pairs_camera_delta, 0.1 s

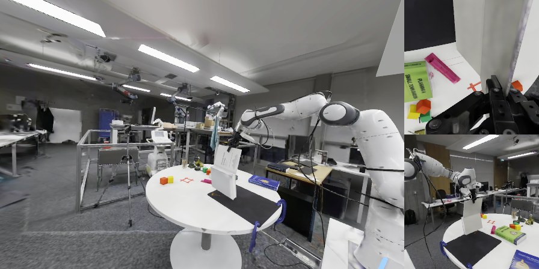R 209 127 1018, -45 88 14, -75 -29 -59, 4. Camera 547, 8 -99 -7

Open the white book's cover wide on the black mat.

position x=+75 y=+1 z=+1 rotation rx=-0.3 ry=-2.2 rz=-0.1 grip=-4
